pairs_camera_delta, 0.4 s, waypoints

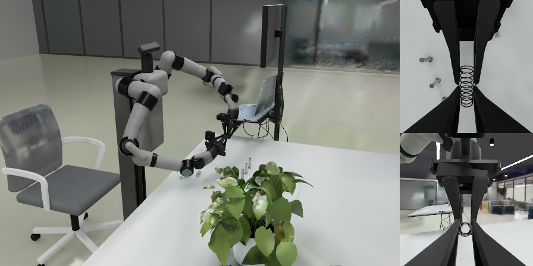R 121 20 1792, 56 -64 52, 78 22 -58, 16. L 138 17 1814, -22 97 8, -78 -22 58, 16. Camera 828, 0 -94 -34

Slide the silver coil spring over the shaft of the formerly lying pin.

R: position x=+3 y=+0 z=+0 rotation rx=-4.9 ry=-1.9 rz=+3.7 grip=-6 | L: position x=+2 y=+3 z=+0 rotation rx=-5.3 ry=-1.7 rz=+3.5 grip=-6
